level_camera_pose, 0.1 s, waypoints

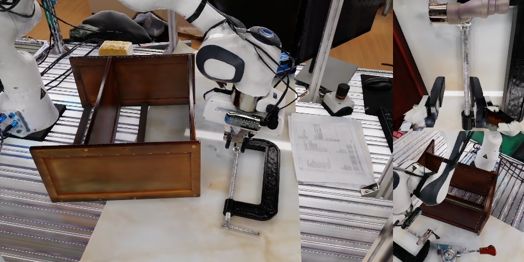R 105 678 696, -13 99 1, 96 13 -23, 33. Camera 782, 0 67 74, 100 0 0
R526669424487599501596513477033

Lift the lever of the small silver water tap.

R527663438479597487596517478039
